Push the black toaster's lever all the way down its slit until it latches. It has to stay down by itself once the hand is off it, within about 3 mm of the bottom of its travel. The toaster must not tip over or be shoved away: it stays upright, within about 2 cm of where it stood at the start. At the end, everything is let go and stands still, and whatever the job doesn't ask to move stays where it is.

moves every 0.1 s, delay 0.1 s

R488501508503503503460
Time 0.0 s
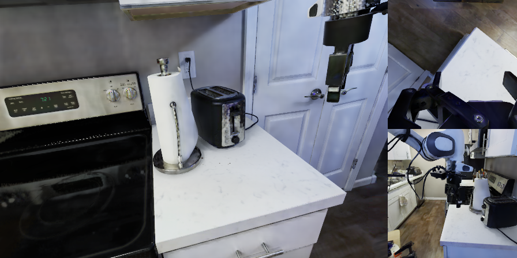C526 R580539357511599500435507425088e652436274

R475501516507506506460
R457502528511510511460
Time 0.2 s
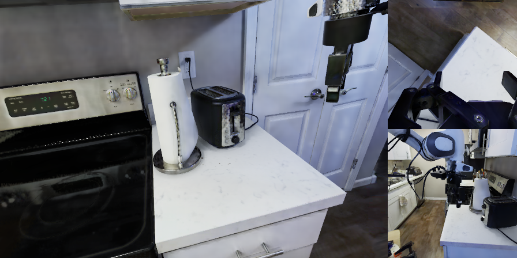C526 R579539358509600502434508426076e652436274

R444504536514514514460
R437505540516516515460
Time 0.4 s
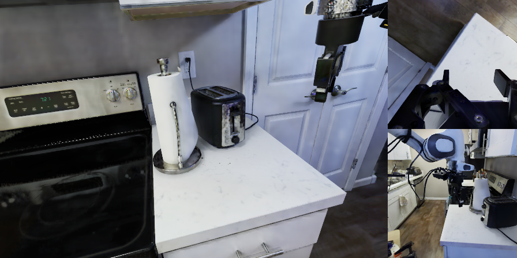C526 R571539363502600509429508430058e650436276

R435506543516516516460
R435506545517516516460
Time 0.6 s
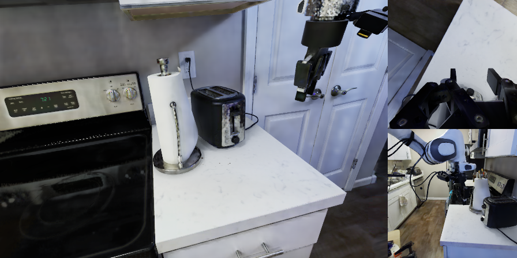C526 R564539367497599515424507435045e648436278

R435506546517517516460
R441506543515515514469
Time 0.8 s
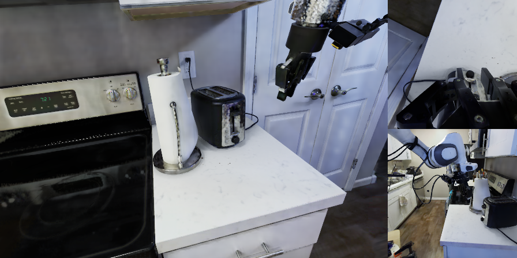C526 R553540375488596527418506443022e643437283

R446505539514514513478
R456504533511511511487
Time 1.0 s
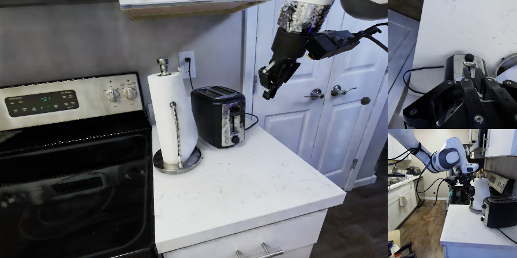C526 R545541380484592535414504450004e639438287

R464503528509509509500
R473501521506507507500
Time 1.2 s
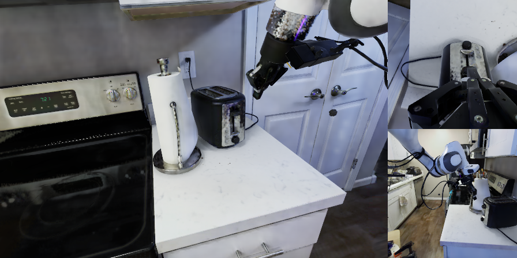C526 R539542384482590540411503454000e635439290

R480500517505506506500
R486499512503504504500
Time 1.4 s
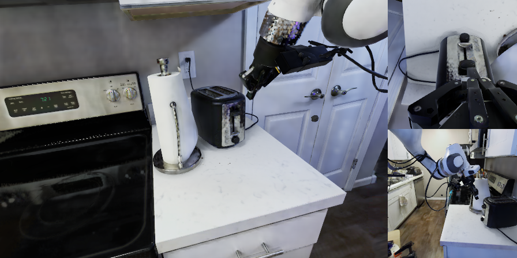C526 R536542386481588543410502457000e633440292

R489499509502503503500
R493498507502502502500
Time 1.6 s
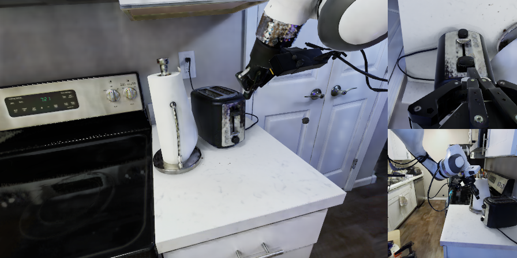C526 R535543387481588544409501458000e632440293

R494498505
R496498504
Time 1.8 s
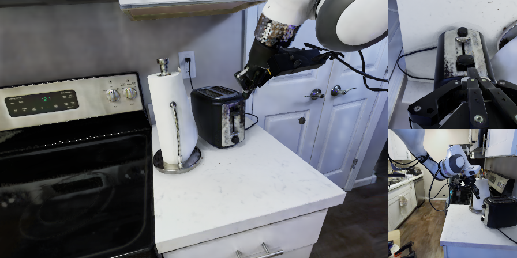C526 R534542387481588544409501459000e632440294

R496499503
R496499503
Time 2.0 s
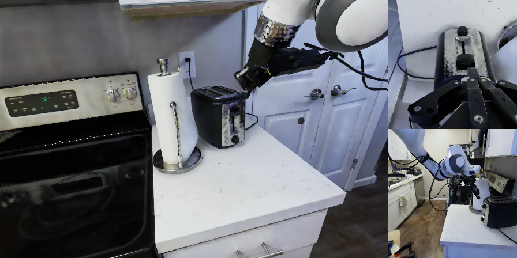C526 R534542387481587545409501459000e632440294

R496499502
R497500502
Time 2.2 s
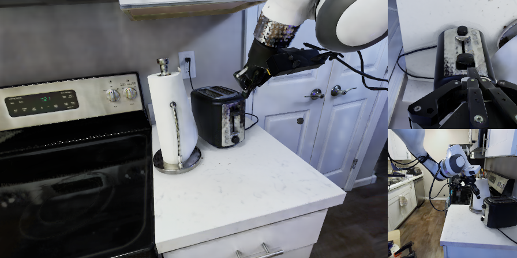C526 R534542388480587545409501459000e632440294

R498500502
hold
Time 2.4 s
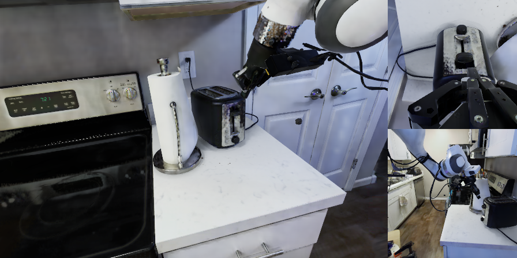C526 R533542388480587545409500459000e632441294

hold
hold
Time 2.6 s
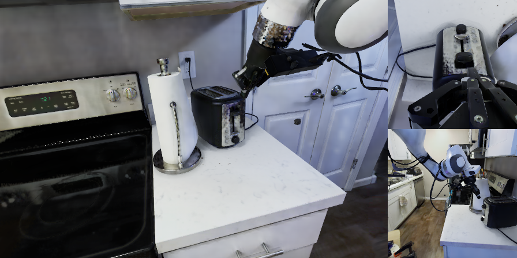C526 R533542388480587545409500459000e632441294

hold
hold
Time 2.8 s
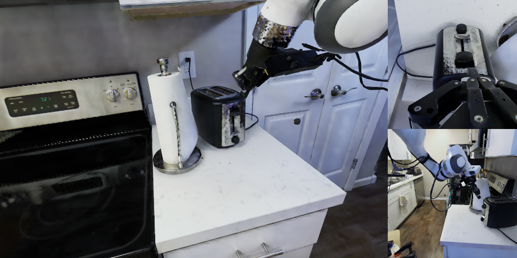C526 R533542388480587545409500459000e632441294

hold
R498507504
R497514508
R494524514
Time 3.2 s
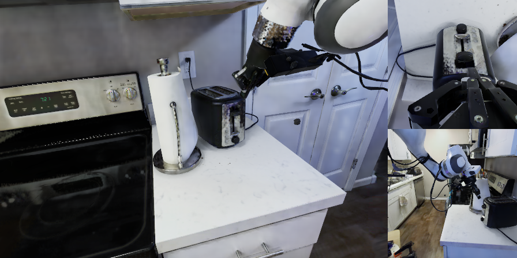C526 R533543389480587546409500459000e631441295

R492531519
R490535521
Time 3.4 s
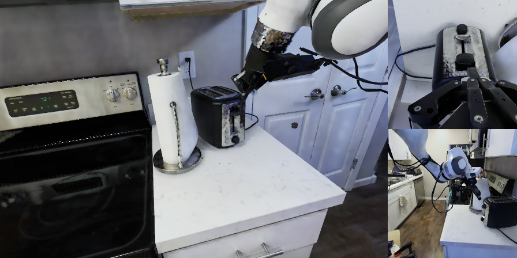C526 R533547390480587545409500459000e629442298

R489536523
R491537518
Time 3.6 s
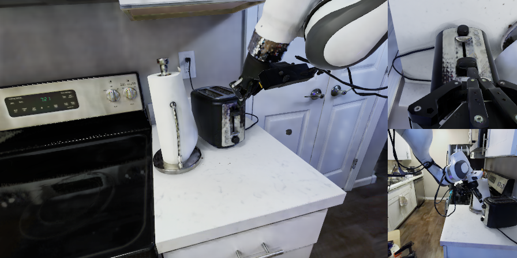C526 R531552393480587545409500459000e626444301

R493537513
R495537507
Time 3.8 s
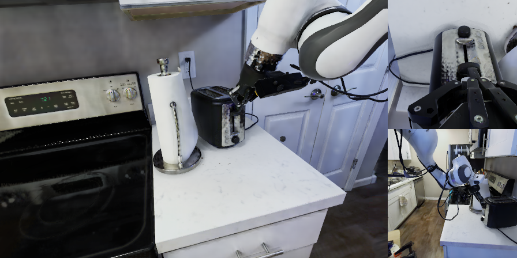C526 R531558395480587545409500459000e624447305

R497536503
R498534501
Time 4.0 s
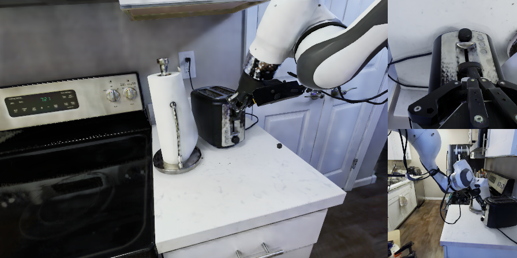C526 R530563396479587545409500459000e621449307

R499531499
R499526499
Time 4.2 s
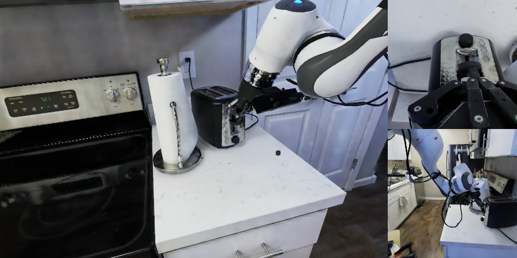C526 R530567396479587545409499459000e620450308

R499522499
R500522498
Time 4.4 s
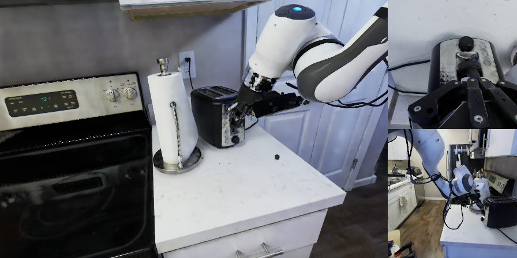C526 R530568396479586546409499459000e619451309

R500523498
R500523497
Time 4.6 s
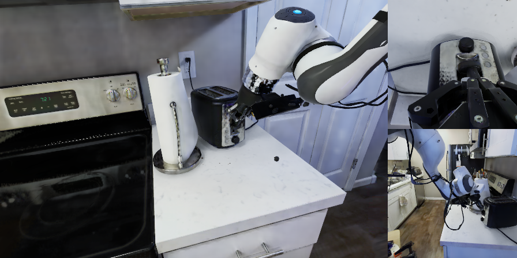C526 R530569396479586546409499459000e618451309

R501524497
R501524496
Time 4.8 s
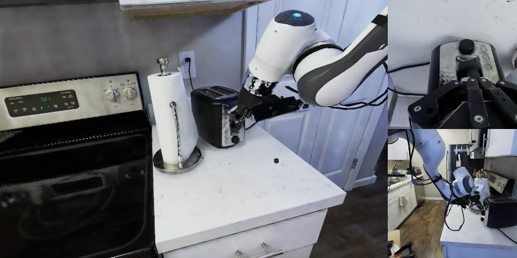C526 R530571396479586546409499459000e618452310

R501524496
R502525495
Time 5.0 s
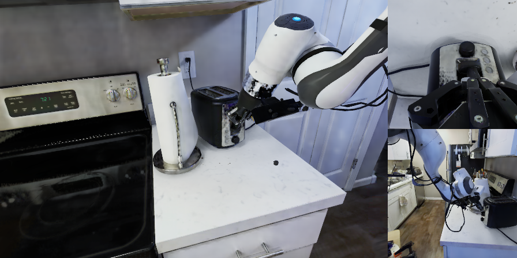C526 R530572396478586546409499459000e617452310

R502525494
R502523494
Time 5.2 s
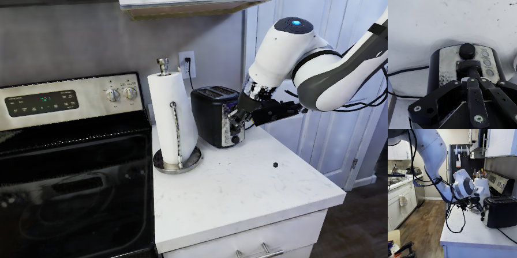C526 R530573396478586546409499459000e616453310

R503523493
R503523493
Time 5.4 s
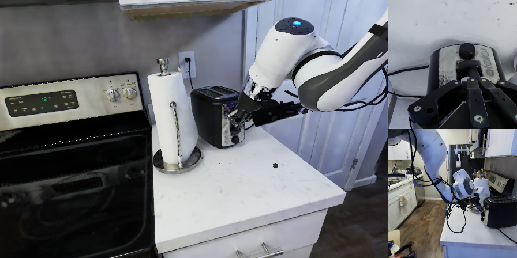C526 R530573397478586547409499459000e616453310

R503523493
R503523493
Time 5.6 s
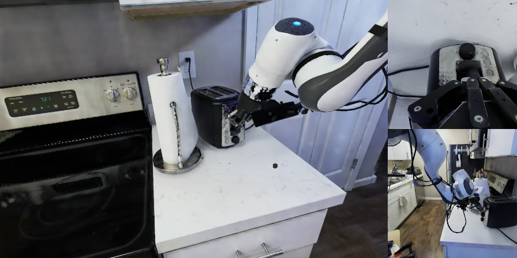C526 R530573397478586547409499459000e616453310

R503523493
R503523493
R503523493
R504508492
R505493491
R509478482
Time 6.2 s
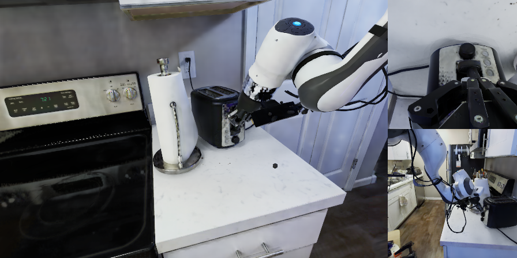C526 R530573396478586547409499459000e616453310

R514463473498499498500
R523454465499499497540
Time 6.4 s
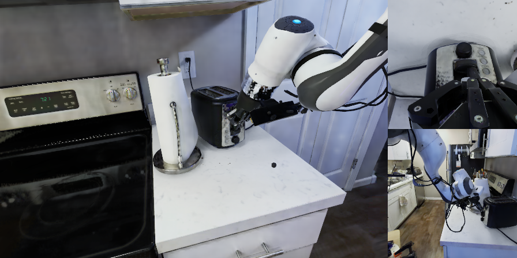C526 R528570395477586546409497459000e617451309

R531448459499500496540
R533456461499500495540
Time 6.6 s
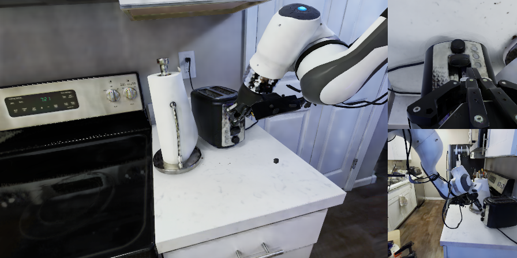C526 R529564391476585546409497459011e621448305

R532466465499500495540
R527480475499500496540
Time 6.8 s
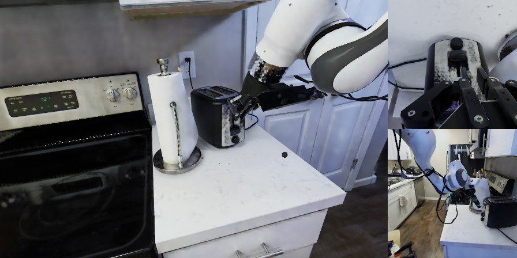C526 R531557386476585546409497459028e625444300

R523491483499500496540
R519497489498500496540
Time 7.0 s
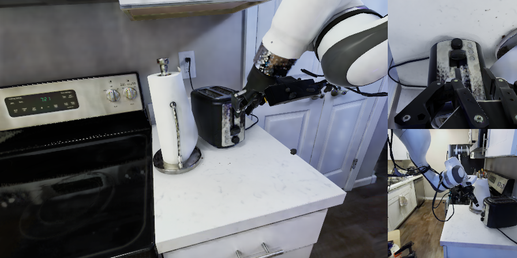C526 R533555384476585547409497459045e628443298

R516499492498500496540
R514498494499500496534
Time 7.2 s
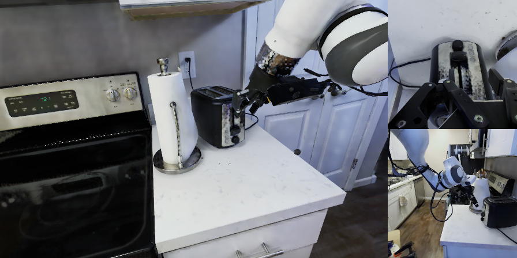C526 R533556384477586546409497459062e628442297

R513497494499500496526
R511497494499500497517
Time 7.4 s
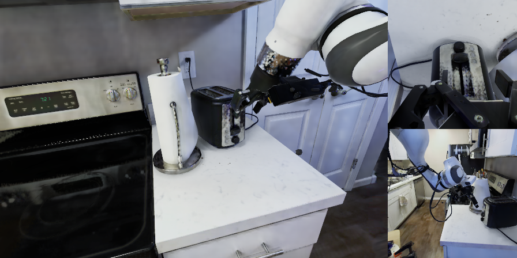C526 R535556383478586546409499459079e629442297

R507496495499500498509
R504497496
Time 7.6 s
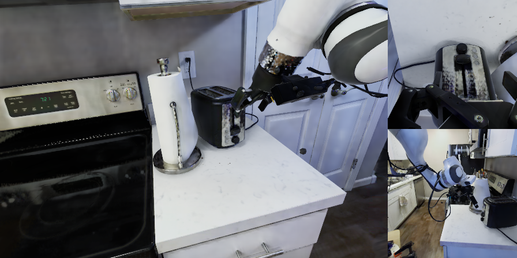C526 R536555383479587545409500459088e630442296

R501499498
hold
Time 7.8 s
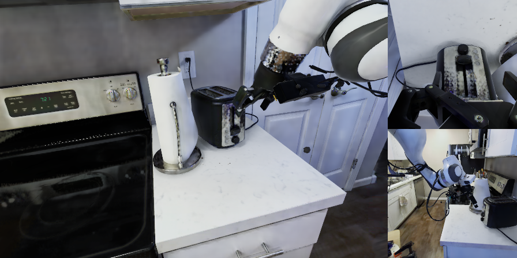C526 R537554382480587545409500459088e630441295

R498502500
R498502501
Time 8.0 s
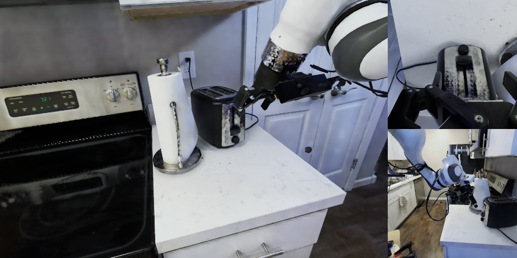C526 R537555382480587545409500459088e631441295

R497501501
R497501501
R497501501
R497501501
R498501501
R498501502
R498501502
R498501502
R498501502
R498501502
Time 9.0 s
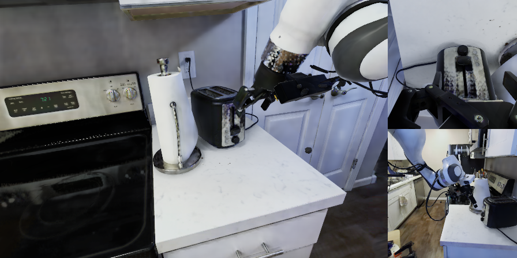C526 R537555382480587545409500459088e631441295

R498501502
R499500502
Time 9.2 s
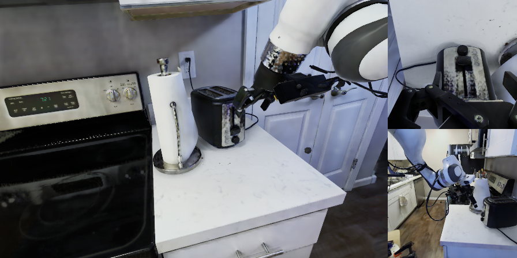C526 R537555382480587545409500459088e630441295

hold
hold
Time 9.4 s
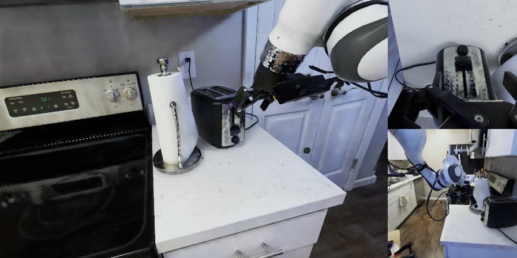C526 R537555382480587545409500459088e630441295

hold
hold
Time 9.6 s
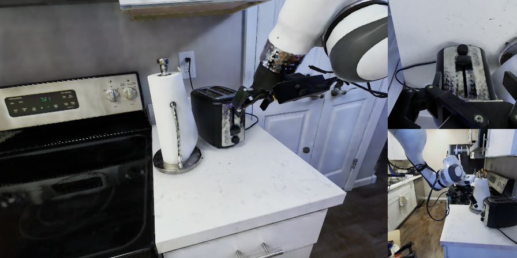C526 R537555382480587545409500459088e630441295

hold
hold
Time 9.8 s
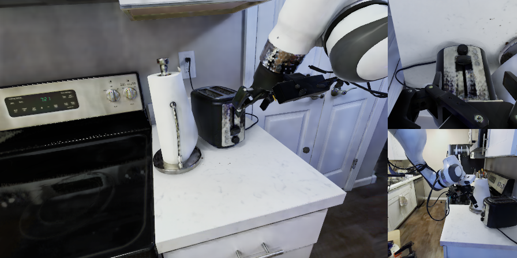C526 R537555382480587545409500459088e630441295

hold
hold
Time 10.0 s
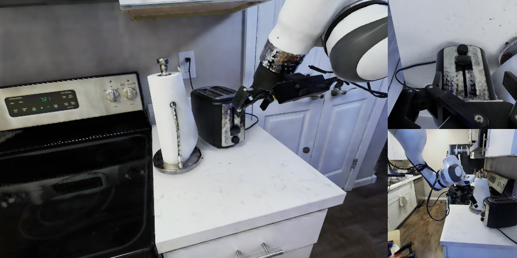C526 R537555382480587545409500459088e630441295

hold
hold
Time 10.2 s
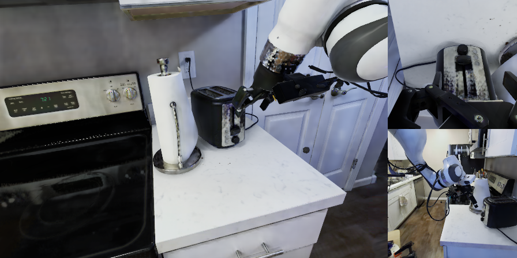C526 R537555382480587545409500459088e630441295

hold
hold
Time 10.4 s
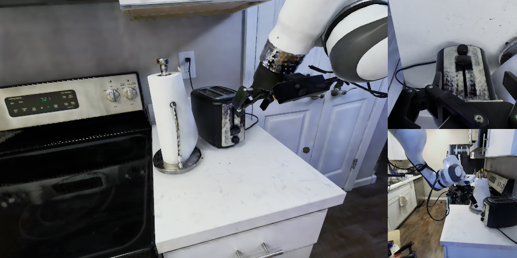C526 R537555382480587545409500459088e630441295

hold
hold
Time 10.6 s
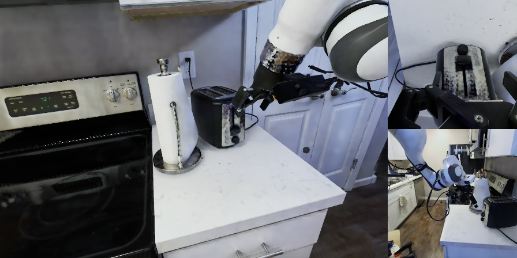C526 R537555382480587545409500459088e630441295

done
